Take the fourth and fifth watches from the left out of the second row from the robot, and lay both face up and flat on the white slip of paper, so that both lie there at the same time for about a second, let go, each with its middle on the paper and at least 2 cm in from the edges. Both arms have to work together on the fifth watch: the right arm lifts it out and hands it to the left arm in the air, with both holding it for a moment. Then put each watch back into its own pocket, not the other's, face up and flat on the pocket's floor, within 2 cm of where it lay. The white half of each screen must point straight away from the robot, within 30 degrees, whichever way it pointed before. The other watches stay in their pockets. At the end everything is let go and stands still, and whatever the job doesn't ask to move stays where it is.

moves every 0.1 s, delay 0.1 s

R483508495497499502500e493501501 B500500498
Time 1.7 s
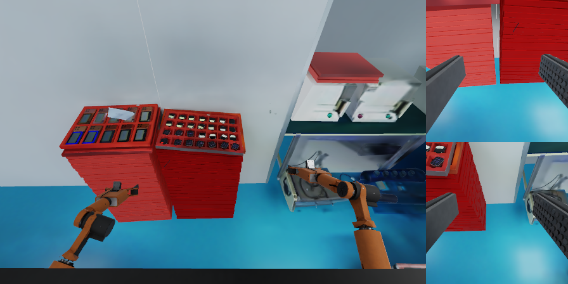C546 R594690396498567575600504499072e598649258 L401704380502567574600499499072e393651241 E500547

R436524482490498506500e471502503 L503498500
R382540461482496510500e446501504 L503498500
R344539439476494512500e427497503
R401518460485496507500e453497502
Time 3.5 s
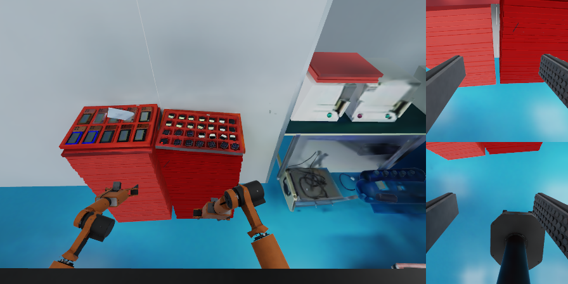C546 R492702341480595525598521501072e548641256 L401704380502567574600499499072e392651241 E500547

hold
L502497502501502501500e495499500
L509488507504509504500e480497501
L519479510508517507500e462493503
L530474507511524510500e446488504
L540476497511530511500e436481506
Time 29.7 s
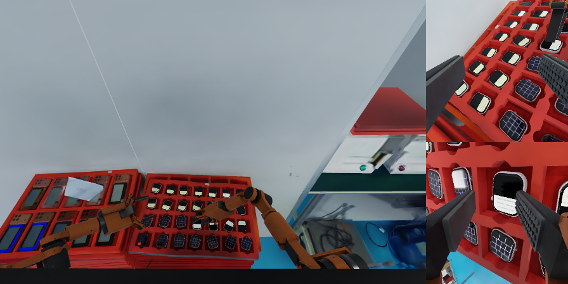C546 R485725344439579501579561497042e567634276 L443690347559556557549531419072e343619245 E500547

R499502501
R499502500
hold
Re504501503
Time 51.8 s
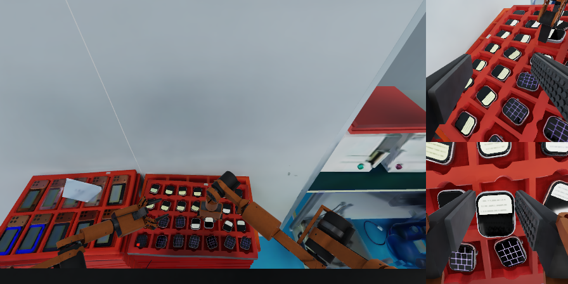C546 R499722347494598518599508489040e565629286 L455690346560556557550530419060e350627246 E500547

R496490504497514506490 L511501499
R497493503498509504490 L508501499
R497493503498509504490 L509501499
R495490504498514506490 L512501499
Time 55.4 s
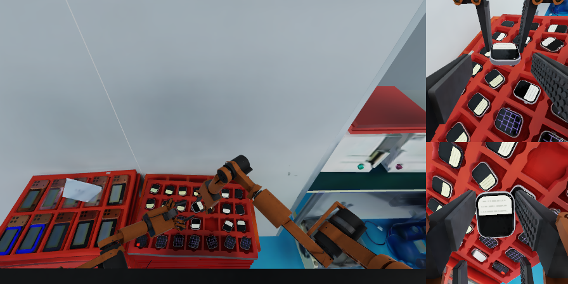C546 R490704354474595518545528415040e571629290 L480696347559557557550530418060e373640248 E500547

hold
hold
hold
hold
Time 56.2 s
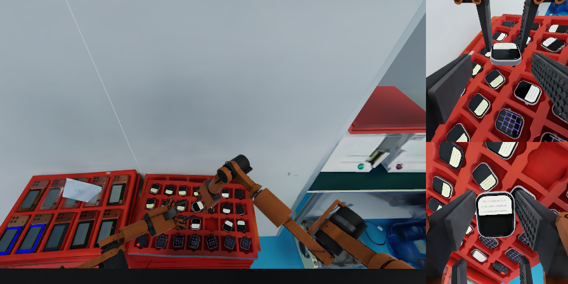C546 R490704355474595518545528415040e571629290 L480696348559557557550529418060e373641248 E500547

L506503501501500501500
L503502501
L503502501
L504503501
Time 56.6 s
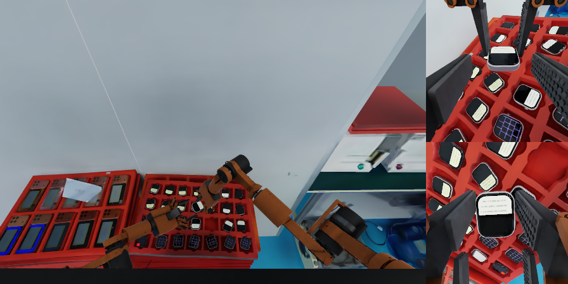C546 R490704355474595518545528415040e571629290 L482697348559557557550530419060e376642249 E500547

L504502502
L503502502
L502502501
L503502501
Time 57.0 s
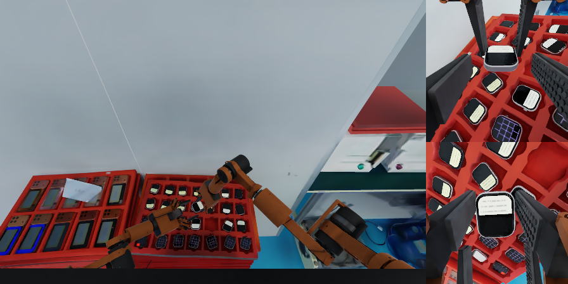C546 R490704355474595518545528415040e571629290 L484699348559557557550530419060e377642249 E500547

L503502502
L503502502
L502502503
L502501502
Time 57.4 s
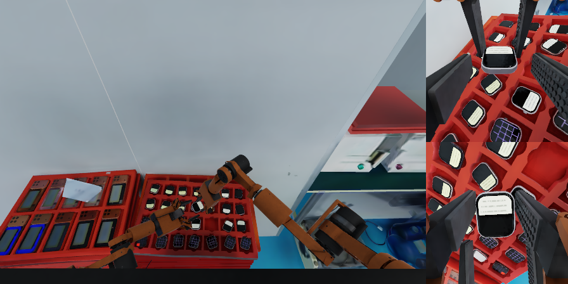C546 R490704355474595518545528415040e571629290 L485700349559557557550530419060e379643249 E500547

L502501502e507503498
L502502502e507503498
L502502503
L502503502
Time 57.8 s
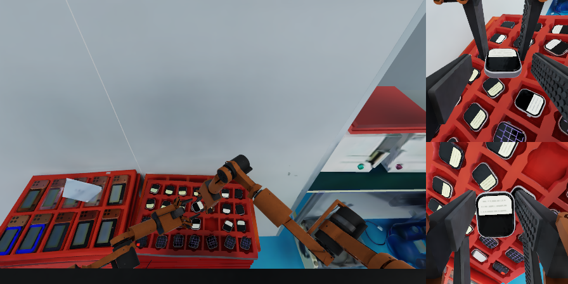C546 R490704355474595518545528415040e571629290 L485700350559557557549531419060e381643249 E500547

L502502502
hold
hold
hold
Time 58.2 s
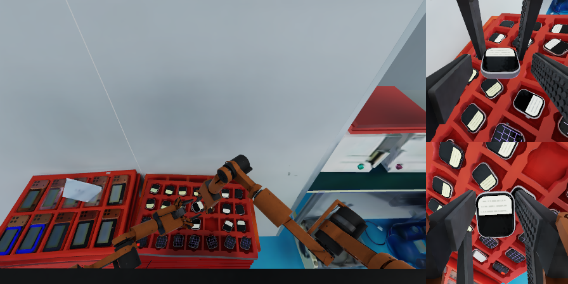C546 R490704355474595518545528415040e572629290 L486701351559557557549531419060e381644249 E500547

hold
L500500500500501500469
L500500501500501500469
L499500501500500501478
L499500500500500500490
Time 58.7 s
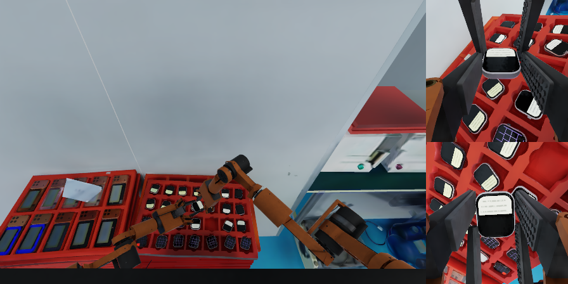C546 R490704355473595518544529415040e572629290 L486701351559557557549531419040e381643250 E500547

L500500499500500500490
L500500500500500500490
hold
hold
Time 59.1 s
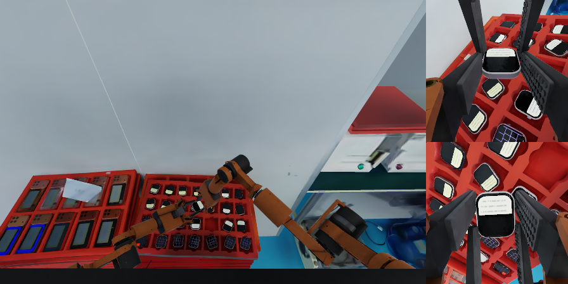C546 R490704355473595518544529415040e572629290 L486701351559557557549530419040e381643250 E500547

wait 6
R500500500500500500516
R500500501500500500516
R500500500500500500514
hold
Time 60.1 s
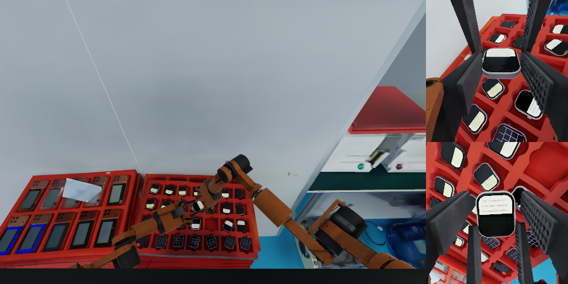C546 R490704355473595518544529415053e572629291 L486701351559557557549531419040e381643250 E500547

hold
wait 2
R501499500
R502498501
R504495501
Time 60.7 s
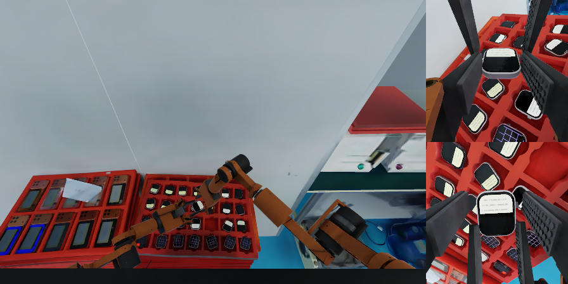C546 R490704355473595518545529415054e572629291 L486701351559557557549531419040e381643250 E500547

R506491501
R508490501
R508490501
R508490501
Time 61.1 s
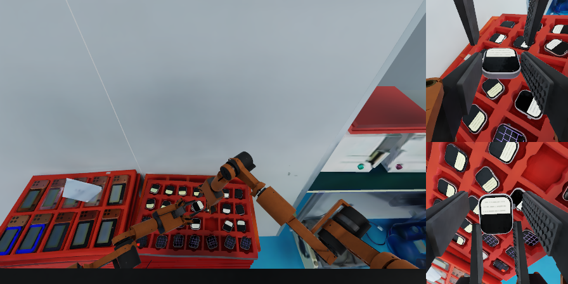C546 R493701355473595518545529415054e574629291 L486701351559557557549531419040e381643250 E500547

R508489501e510498507
R505494501e507498506
R503498501
hold
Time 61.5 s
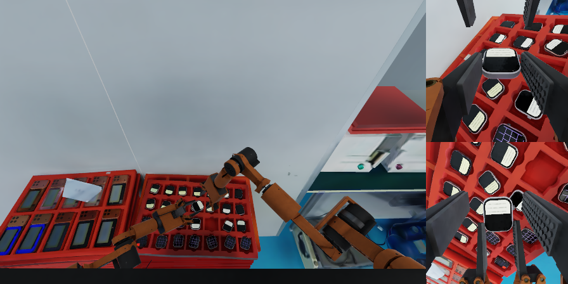C546 R495697356473595518545529415054e577628293 L486701351559557557549531419040e381643250 E500547

hold
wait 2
R511502499499500501500e508504497
R543507495497501502500e532516486
R584511491496502503500e560527470
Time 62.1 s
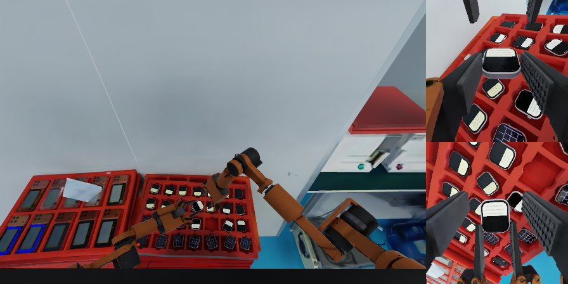C546 R499697355472594517545529415054e582630290 L486701351559557557549531419040e381643250 E500547

R617511486498502502500e579529456
R631507480501501498500e583523447
R620502477502501496500e572512450
R581499482502501496500e547504465
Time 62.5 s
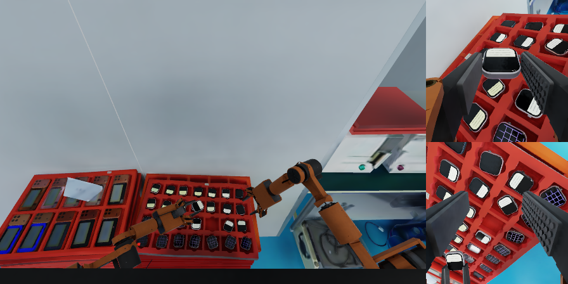C546 R546700349472595517544528415054e610640275 L486701351559557557549531418040e381643250 E500547

R533500492e519501486
R506500498
hold
hold
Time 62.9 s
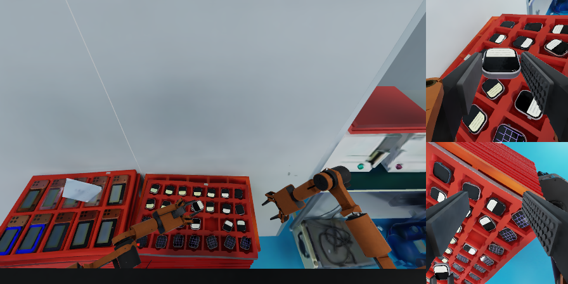C546 R561700346475595518544527415054e620641267 L486701351559557557549531418040e381643250 E500547

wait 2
L496500505500499500490e500500501
L483500517500495499490e499499500
L465500533501489498490e498499498
L447499547503485497490e498499497
L430498555504482497490e497499495
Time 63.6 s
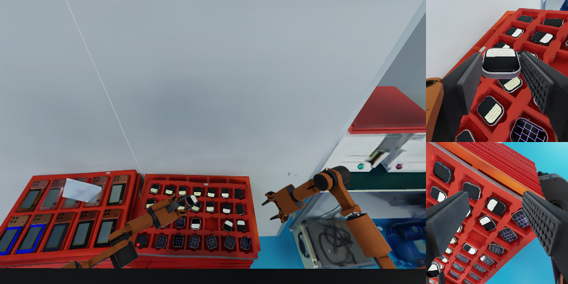C546 R561700346475595518544528415054e620641267 L476701361554555564559530425040e380643250 E500547

L414496558504479495490e497499495
L400495556504477494490e497499493
L390494548504476494490e497499493
L381494538505476493490e497499492
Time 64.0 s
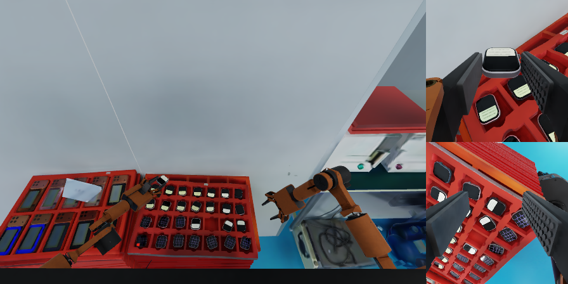C546 R561700346475595518544528415054e620641267 L437699385534547581582527450040e379643248 E500547

L378495526505477493490e498499491
L379496513504478493490e499499491
L384497501503480492490e500499491
L391500489503481491490e499499491
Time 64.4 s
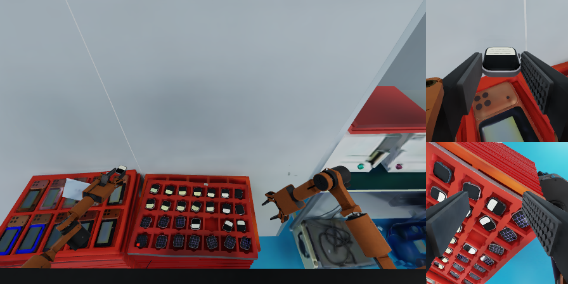C546 R561700346475595518544528415054e620641267 L386697395510539591597518482040e379642244 E500547

L401501481502483492490e501500491
L414502476502484491490e501500492
L430504474501488494490e502500493
L445504475501489492490e502500494
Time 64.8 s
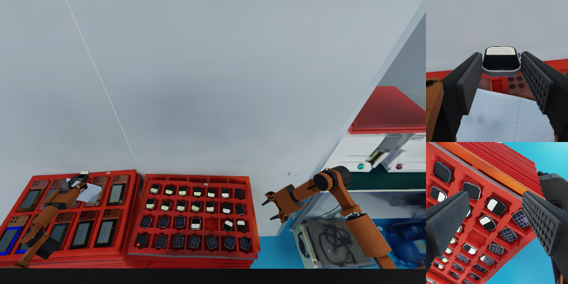C546 R561700346475595518544528415054e620641267 L346697386491536593600506507040e379642240 E500547

L460504480501493495490e501500496
L478502488501496497490e501500498
L493500496e500500499
L499501499
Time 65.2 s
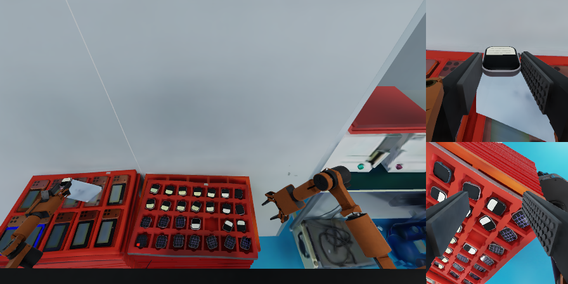C546 R561700346475595518544528415054e620641267 L331700379485537592599499517040e379642239 E500547

hold
hold
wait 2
L500505500
L500509500
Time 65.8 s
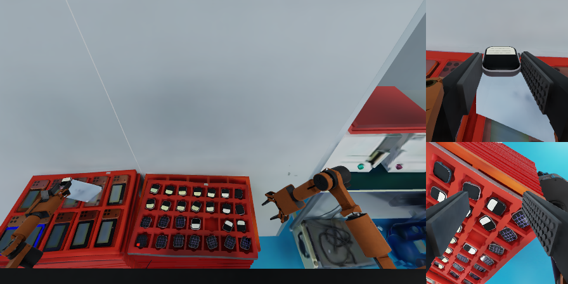C546 R561700346475595518544528415054e620641267 L331700379485536592599499517040e380642239 E500547

L500508501
L500507501499500499490
L500507501
L500507500
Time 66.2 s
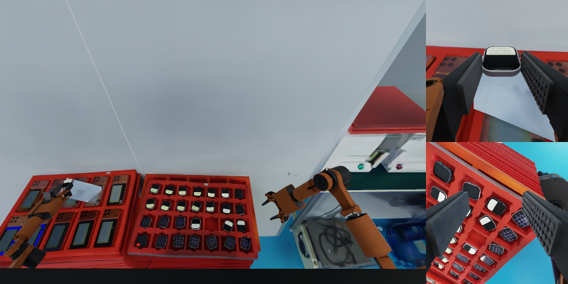C546 R561700345475595518544528415054e620641267 L332703379485537592599499516039e381642241 E500547

L500506501
L500505501
L500505501
L500505500
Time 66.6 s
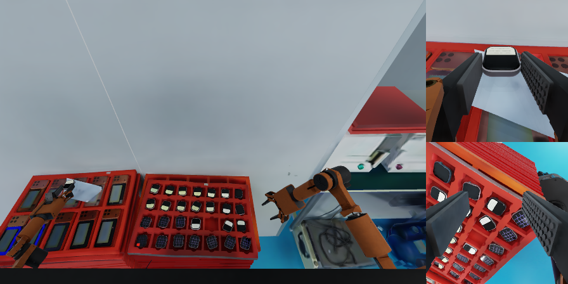C546 R561700345475595518544528415054e620641267 L332706379486537592599499516039e382642243 E500547

L501504500
L501504500
L500502501
L500502501
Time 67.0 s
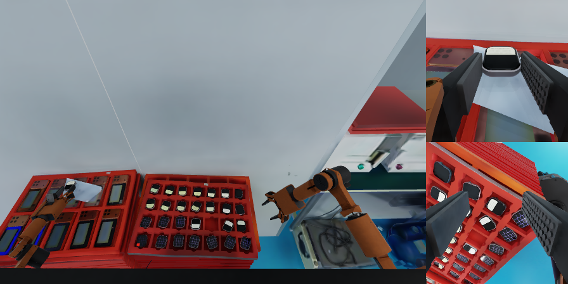C546 R561700345475595518544528415054e620641267 L332707379486537592599498516039e383643245 E500547

L500503500
L500504500
L500504500
L500502500
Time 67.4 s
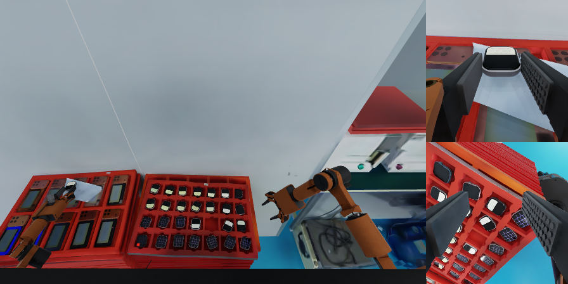C546 R561700345475595518544528415054e620641267 L332709380486537592599499516039e384643246 E500547

L500502500
L500503500
L500504501
L500504501
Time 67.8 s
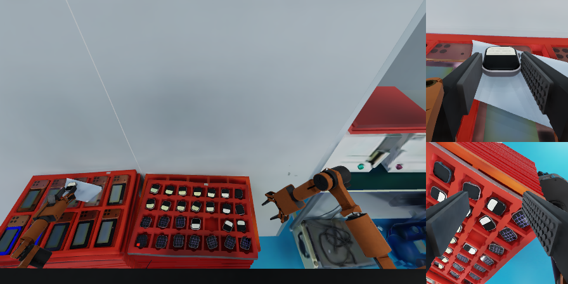C546 R561700345475595518544528415054e620641267 L332710379486538592599499516039e384643247 E500547

hold
hold
hold
hold
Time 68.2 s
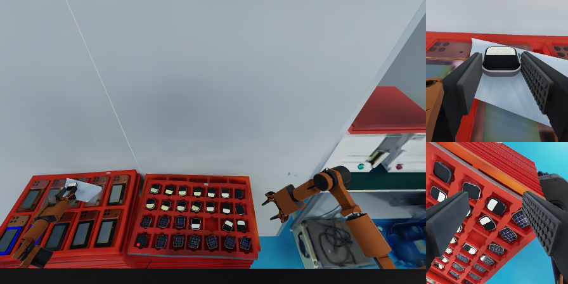C546 R561700345475595518544528415054e620641267 L332711380486537592599498516039e385643248 E500547

L500500500499500500521
L500500499499500500521
L499500499500500500517
L500500500500500500505
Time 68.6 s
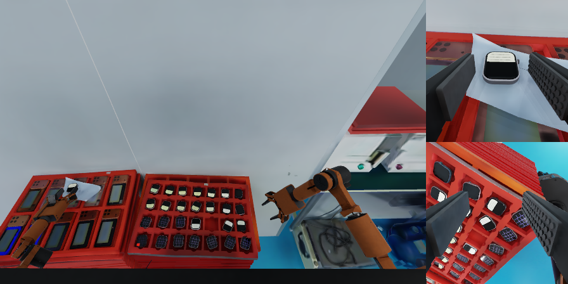C546 R561700345475595518544528415054e620641267 L332711380485538592599498517056e385643248 E500547

hold
hold
hold
L500499499
L500498499
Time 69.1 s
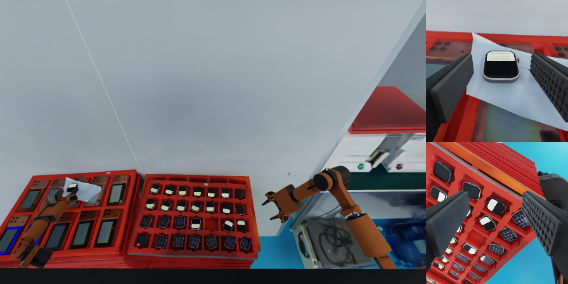C546 R561700345475595518544528415054e620641267 L332711379485538591599498517058e385643248 E500547

L501495497
L501490495
L501489493
L501490492
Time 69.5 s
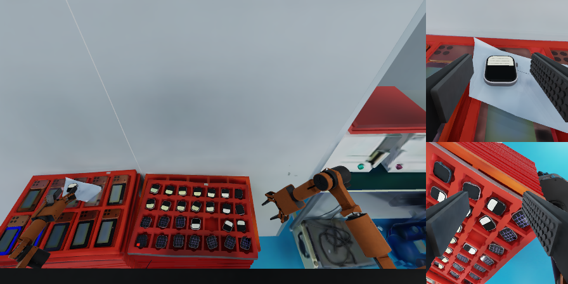C546 R561700345475595518544528415054e620641267 L332708378485538592599498517058e383643244 E500547

L501489492
L500489492
L500494495
L500498499
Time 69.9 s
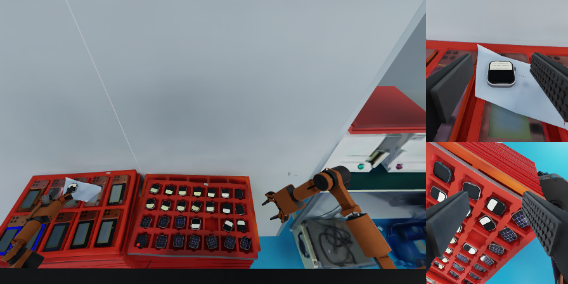C546 R561700345475595518544528415054e620641267 L332703375485538591599498517058e381642238 E500547

hold
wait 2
L503500500e502501500
L510499502e506502498
L519498505500498500500e510504496
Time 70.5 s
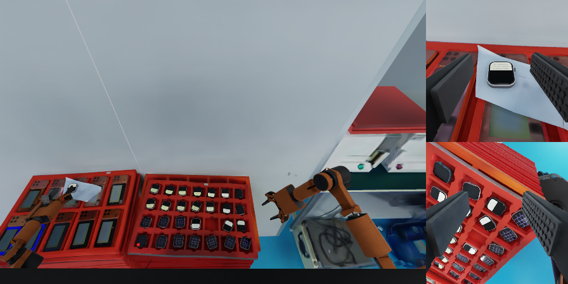C546 R561700345475595518544528415054e620641267 L333703376485538591599498517058e381643237 E500547

L528496507500497500500e515505493
L537494506499496498500e520506492
L543490505499495497500e524507490
L547487503499495497500e527507489
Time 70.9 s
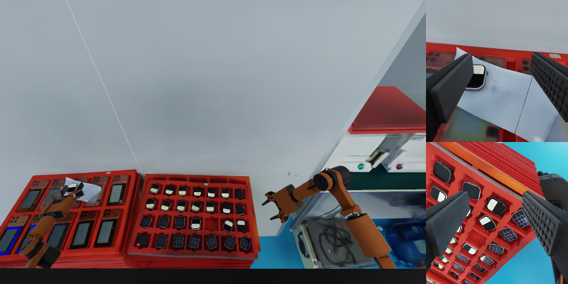C546 R561700345475595518544528415054e620641267 L346700378481539590598497522058e388645234 E500547

L550483499499494496500e530506488
L552481495499492491500e532505487
L549478491499492493500e532504487
L546477487499492491500e532503488
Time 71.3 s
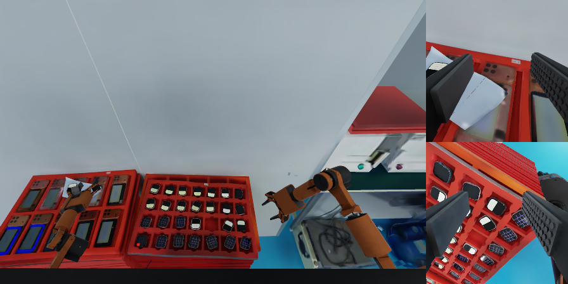C546 R561700345475595518544528415054e620641267 L363693378476541588595492530058e399647230 E500547

L542477483498492490500e531501488
L538479480497492489500e530500489
L533480479497493489500e527499491
L527483480497494490500e524499492
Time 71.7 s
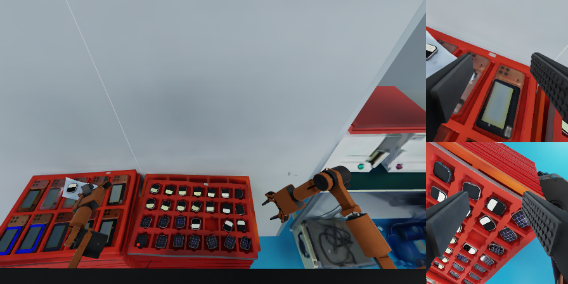C546 R561700345475595518544528415054e620641267 L383683371472548583588479542058e413648224 E500547

L521487482497495492500e520499494
L516491486498496493500e514499495
L509495491499498496500e508499497
L503498496e503500498
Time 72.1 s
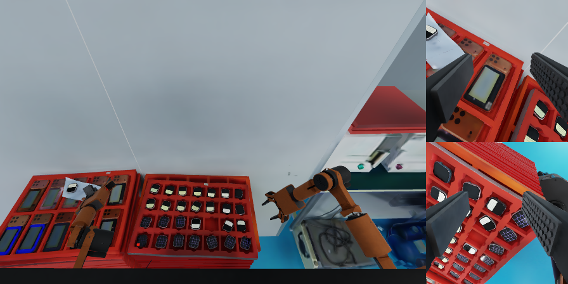C546 R561700345475595518544528415054e620641267 L391677364472554580582471549058e420647222 E500547

hold
hold
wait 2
L513507504498501498500e502501506
L546525513493505493500e504503520
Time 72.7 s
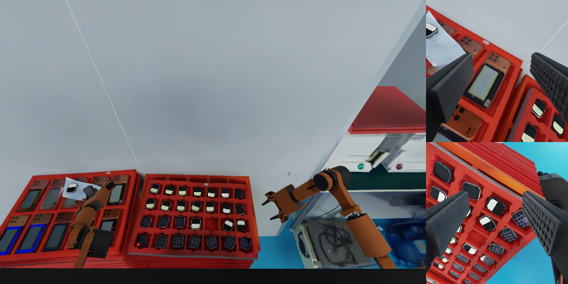C546 R560700346475595518544528415054e620641267 L392678364472555579582470549058e421647223 E500547

L589543521487511487500e505504537
L626551520481517485500e507503553
L647551507476523488500e510499565
L647545487472526494500e511493572
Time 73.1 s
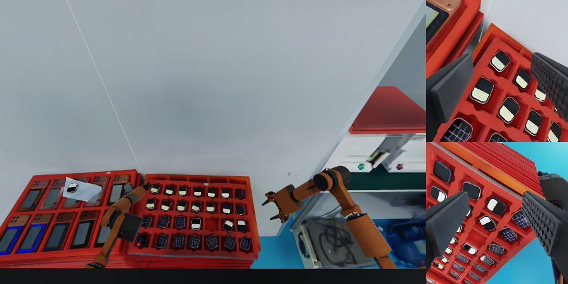C546 R561700345475595518544527415054e620641267 L434697370498575567585466540058e423648239 E500547

L627535467471527502500e512487575
L591526455473527511500e512481571
L551518454477524517500e512478563
L518510462482519519500e511477553
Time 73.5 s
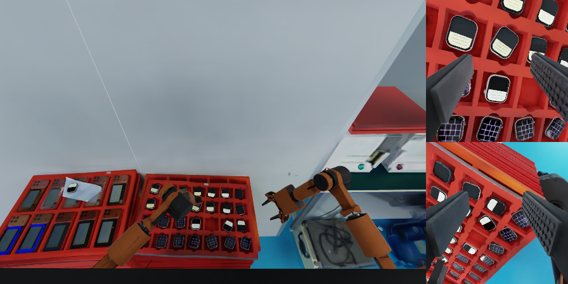C546 R561700345475595518544527415054e620641267 L481712354510596527598485516058e428642268 E500547

L499503474487513516500e508480539
L494499486492507511500e505487524
L496499496497503505500e502494510
hold
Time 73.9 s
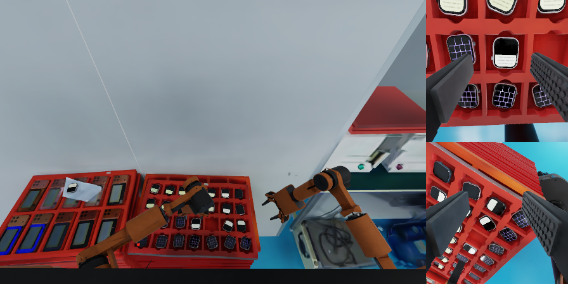C546 R561700345475595518544527415054e620641267 L483714344494599510600506500058e431636283 E500547

hold
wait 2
L500509500e499501498
L498526500e498502497
L497529500e497502497
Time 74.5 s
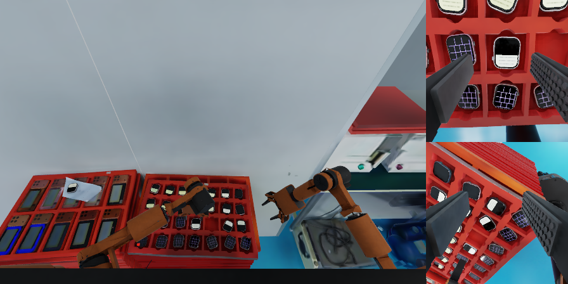C546 R561700345475595518544527415054e620641267 L482717344494599510600506500058e431635283 E500547

L498514500e498502498
L500503500
hold
hold
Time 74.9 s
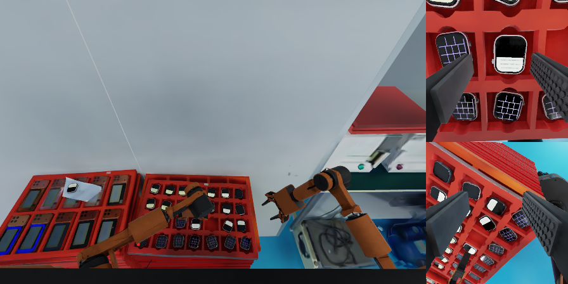C546 R561700345475595518544527415054e620641267 L481722344493599509600507499058e431635283 E500547

hold
L502501500500500499476
L504502500500500500476
L505503501500500500483
L505502501
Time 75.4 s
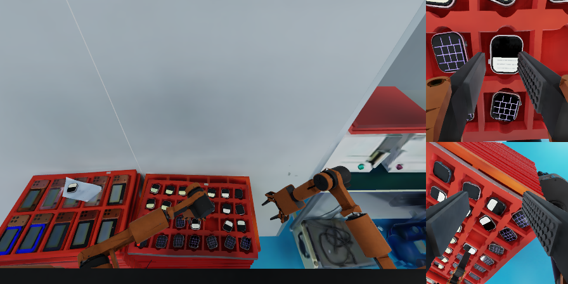C546 R561700345475595518544527415054e620641267 L483723344494599510600506499033e432635283 E500547

L504502501
L504502500e498497506
L502501500e496497506
L500502501
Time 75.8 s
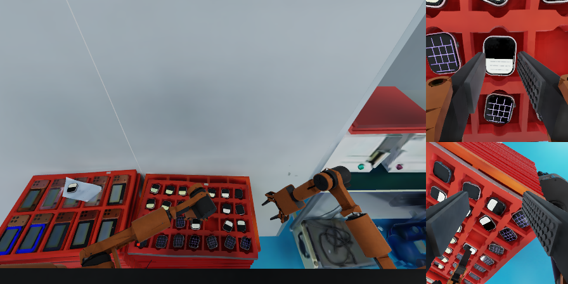C546 R561700345475595518544527415054e620641267 L485724344494599510600506499033e433634284 E500547

L500503501
L500504500
L500504500
L499504500
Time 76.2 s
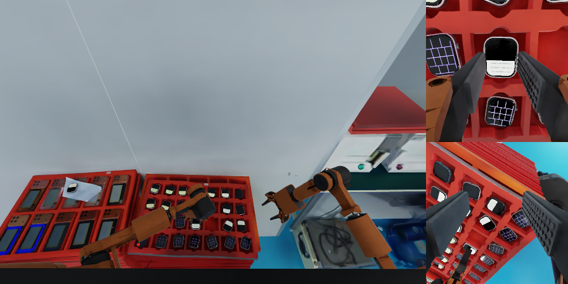C546 R561700345475595518544527415054e620641267 L484725344494599510600506499033e432634285 E500547

L499504500
L500504500
L500504500
L500503500
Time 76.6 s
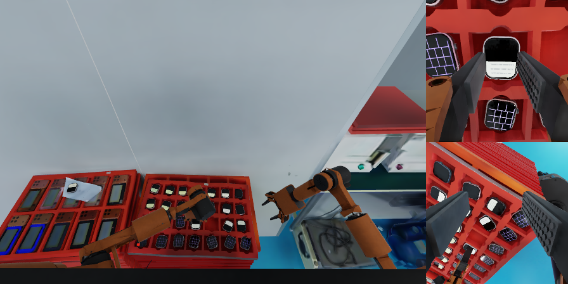C546 R561700345475595518544527415054e620641267 L484727344494599510600506499033e432634285 E500547

hold
hold
hold
hold
L499501500500500500512
